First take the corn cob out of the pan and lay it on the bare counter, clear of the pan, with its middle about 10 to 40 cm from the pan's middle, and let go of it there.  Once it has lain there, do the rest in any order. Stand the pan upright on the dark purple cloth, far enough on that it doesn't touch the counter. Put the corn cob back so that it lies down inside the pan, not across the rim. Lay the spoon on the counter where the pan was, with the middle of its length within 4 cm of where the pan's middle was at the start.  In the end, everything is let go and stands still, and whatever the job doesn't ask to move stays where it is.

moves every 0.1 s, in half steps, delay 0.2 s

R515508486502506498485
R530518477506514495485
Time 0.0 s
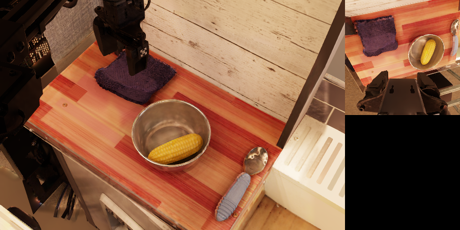C557 R485617346503598480433517572056

R539528464508518495492
R550532457509522493500
R541524464508518495500
R541522464508518495500
R544528461508520495500
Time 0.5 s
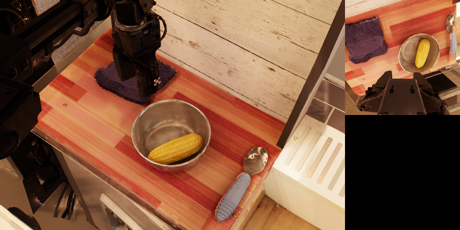C557 R491623339503598483440516578042

R540526462506518495500
R537524468506516495500
R532522475508514495500
R528520477506514497500
R522516480504512498500
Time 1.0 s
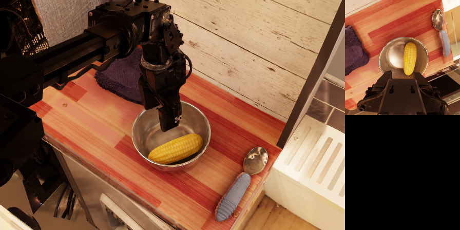C557 R498630331504599487450513585042

R517516488504508498500
R511516493502506498500
R508516495
R508516495
R508516495
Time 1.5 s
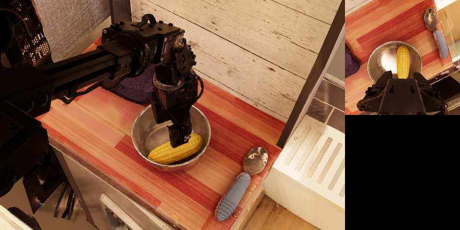C557 R502633328504599489455511588042

R510516495500504498500
R508514495
R506510497
R504508498
R506506499
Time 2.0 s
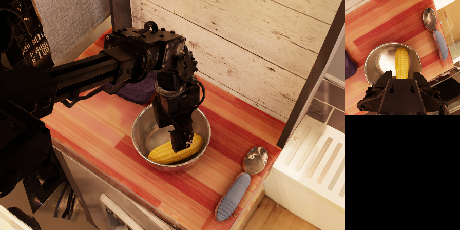C557 R502635327505599490456511589042

R506506499
R504506500
R504506498
R504504500
hold
hold
